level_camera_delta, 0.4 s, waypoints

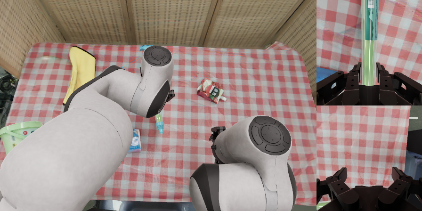R 191 655 69, 0 100 1, 2 1 -100, 85. L 6 745 275, 0 100 -1, 99 0 17, 26. Camera 864, 2 94 33, 100 -2 0

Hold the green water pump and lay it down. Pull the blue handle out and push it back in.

R501500499500500500499 L507504497500465500474
